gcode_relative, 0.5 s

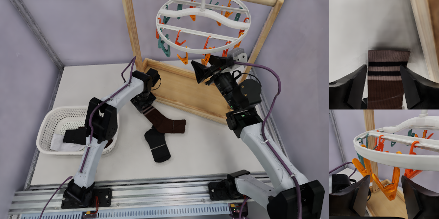R 357 -169 411, 82 47 33, 50 -86 -1, 54. L 426 66 24, 25 23 -94, 67 -75 -1, 56. Camera -126 -29 888, 52 -1 -85, -5 -100 -2

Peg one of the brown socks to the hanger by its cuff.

T1 G91 G1 X0.0 Y0.0 Z0.0 A0.0 B0.0 C0.0 S54.1
T2 G91 G1 X-0.4 Y0.2 Z0.9 A0.0 B-0.1 C-0.5 S55.1
